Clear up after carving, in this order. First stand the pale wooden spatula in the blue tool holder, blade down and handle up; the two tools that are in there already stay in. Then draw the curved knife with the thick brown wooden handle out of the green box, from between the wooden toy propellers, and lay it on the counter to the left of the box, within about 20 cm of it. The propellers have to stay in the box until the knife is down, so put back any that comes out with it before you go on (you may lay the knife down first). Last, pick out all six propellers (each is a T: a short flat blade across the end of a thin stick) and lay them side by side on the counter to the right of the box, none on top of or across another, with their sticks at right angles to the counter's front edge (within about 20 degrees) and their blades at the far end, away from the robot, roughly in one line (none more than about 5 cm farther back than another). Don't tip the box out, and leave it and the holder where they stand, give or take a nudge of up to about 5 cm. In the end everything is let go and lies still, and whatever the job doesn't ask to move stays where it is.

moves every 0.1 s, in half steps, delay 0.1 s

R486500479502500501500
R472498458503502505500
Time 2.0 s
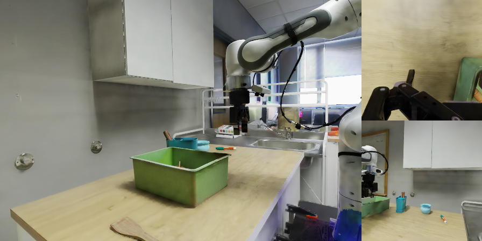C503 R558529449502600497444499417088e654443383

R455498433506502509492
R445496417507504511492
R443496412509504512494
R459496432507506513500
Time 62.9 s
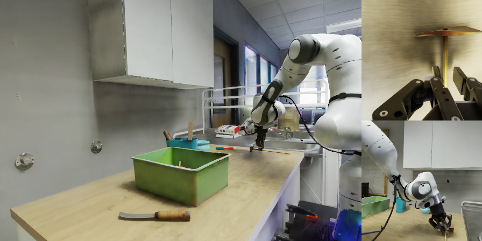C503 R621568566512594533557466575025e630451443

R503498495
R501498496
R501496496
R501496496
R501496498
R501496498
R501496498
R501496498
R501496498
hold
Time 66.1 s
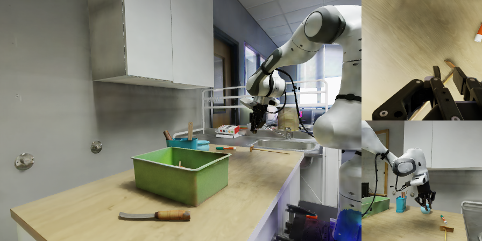C503 R602537546484594529480468593025e628440415

R439456458495438503500
R438456461495438503500
R436456463495438505500
R436456463495438505500
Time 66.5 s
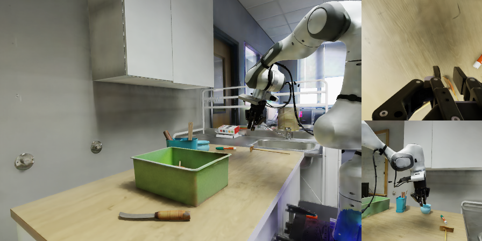C503 R596532539478595522454470584025e628439410

R436458463496436507500
R436460463496436507500
R436462463498436507500
R439464465498438507500
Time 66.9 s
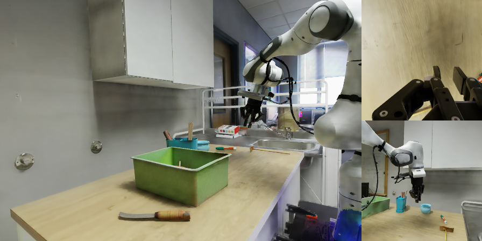C503 R589528532473595513432471567025e627439408

R439466465495438505500
R439466465495438505500
R439468465496436507500
R439470466496436507500
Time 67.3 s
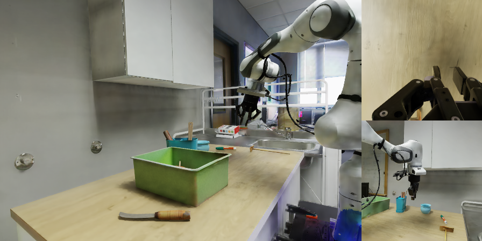C503 R582525526472596504415473546025e627439408

R437474467496436507500
R435476467495438505500
R434480470495438505500
R434484470495436505500
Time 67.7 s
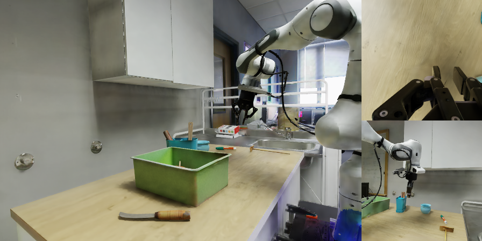C503 R576522518472596495406473520025e626439408

R436488469497436503500
R438490471497436503500
R438490471496436501500
R438490471496434501500
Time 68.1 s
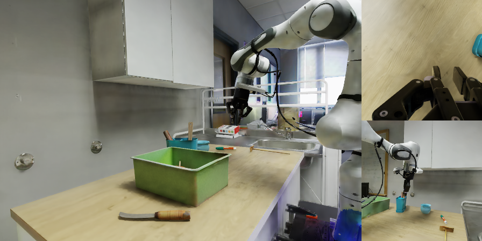C503 R568521511474596486404473493025e625439409

R438492469496434501500
R438492469496434501500
R438492469496436501500
R438492469496436501500
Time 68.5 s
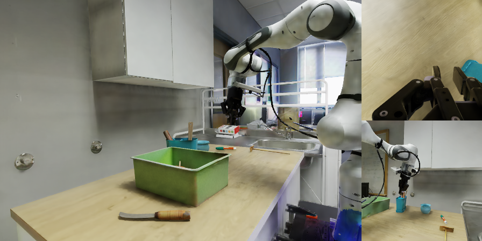C503 R561521504480596479410474465025e624439411

R438492469498436501500
R438492469498436501500
R438492469496436501500
R438492469496436501500
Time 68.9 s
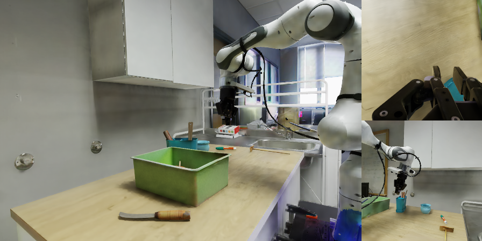C503 R553521497488596475423475441025e622440413

R438492469496436501500
R438492471496436501500
R438492469496436501500
R438492469496436501500
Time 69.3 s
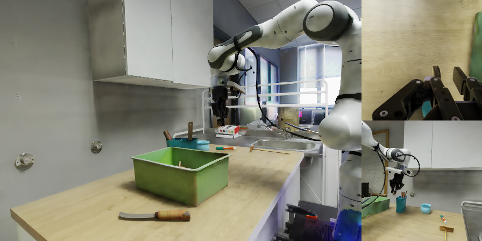C503 R546521491497596473443477421025e620440414

R438492471494436502500
R438494471494436502500
R438494471494436502500
R439496473494436502500
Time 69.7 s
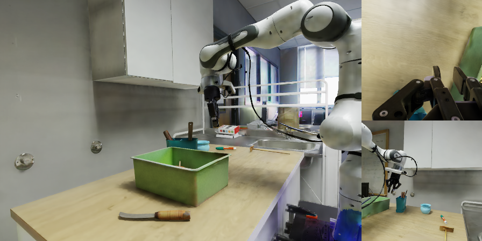C503 R539522484506596474467477408025e617441416

R439496473494436502500
R439496473494436502500
R441496472494436502500
R441496472494436502500e463516524
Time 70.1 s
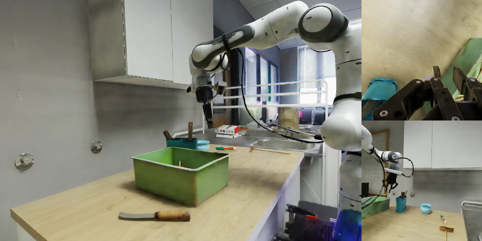C503 R532522478514596478495478403025e614442418

R438496469494436502500e462516522
R435498466496436501500
R432502462496436501500
R432504462496438501500
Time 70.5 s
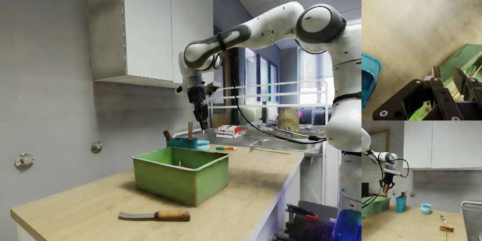C503 R525523472520597483524479405025e610443418

R430506461494438502500
R428508461494438502500
R428510463494438502500
R426510464494438502500
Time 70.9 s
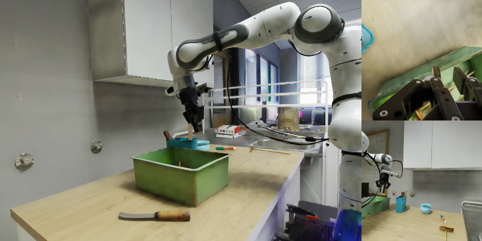C503 R518524465525596491550479416025e607444418

R426512464494438502500
R424514464494438502500
R439510479495454503500
R441510480495456503500
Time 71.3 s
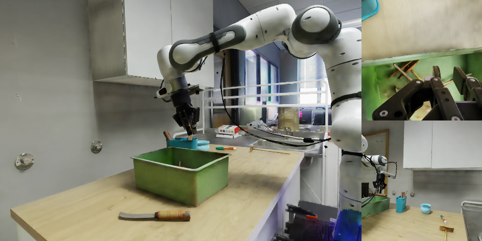C503 R511526458528596498571478433025e603446419

R443510486493458506500
R442510484493460506500
R449508489493470504500
R452506490495474503500
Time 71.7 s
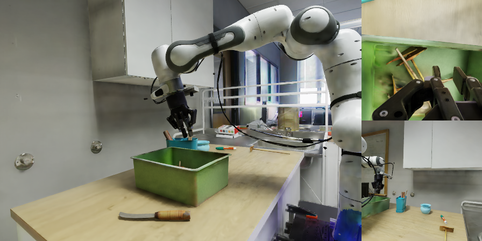C503 R507528455528596503581478446025e601446419

R454506491495474503500
R454506491493474504500
R454506491493476504500
R454506491493476506500
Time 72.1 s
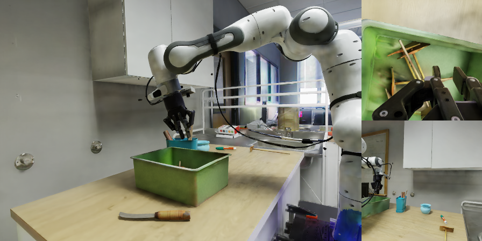C503 R505529453528596506586478454025e600447419

R454506491495476505500
R459504492495480505500
R463504493495484503500
R468502496495488503500
